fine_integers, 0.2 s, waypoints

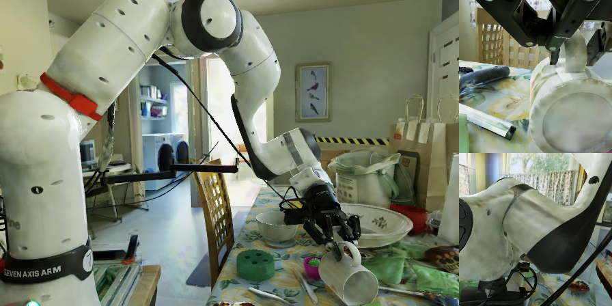R 555 100 95, 6 -79 -61, -100 -8 0, 30. Camera 269 -479 375, 7 99 -9, 100 -7 -3
55485,9980,9462,17539,-16140,8609,3008

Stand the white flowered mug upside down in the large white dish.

55434,10016,9552,17593,-16168,8575,29
